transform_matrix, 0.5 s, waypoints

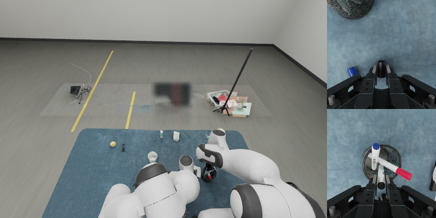R 323 -270 136, -22 -2 -97, -97 -7 23, 14. L 275 -144 23, 1 -17 -98, -99 14 -4, 14. Camera -81 51 1124, 69 1 -72, 5 -100 3
right matrix: 0.076 -0.971 -0.225 0.323 -0.997 -0.073 -0.022 -0.270 0.005 0.226 -0.974 0.136; gripper: 0.014
left matrix: -0.141 -0.990 0.011 0.275 -0.975 0.137 -0.172 -0.144 0.169 -0.035 -0.985 0.023; gripper: 0.014

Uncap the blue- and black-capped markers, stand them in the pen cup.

right matrix: 0.076 -0.972 -0.223 0.325 -0.997 -0.072 -0.023 -0.270 0.006 0.224 -0.974 0.139; gripper: 0.000
left gripper: 0.000
